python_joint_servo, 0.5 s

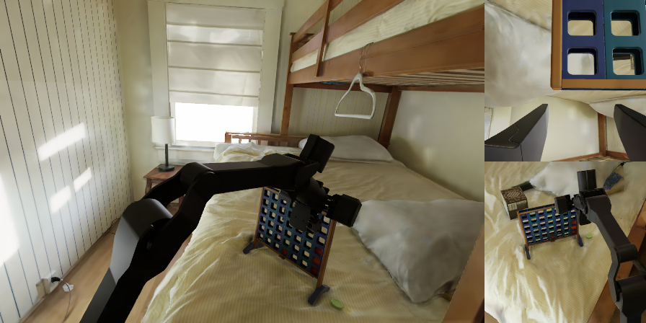R joints -24 122 115 -28 -2 178, 557 -242 249, 76 -30 -58, 36 93 -2, 46. Camera -36 -271 536, 86 41 -31, 44 -90 6
arm.servo_j([-0.417, 2.130, 2.002, -0.487, -0.028, 3.099])
arm.gripper.move(0.046)

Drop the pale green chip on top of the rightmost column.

arm.servo_j([-0.484, 1.820, 1.795, -0.585, -0.075, 2.657])
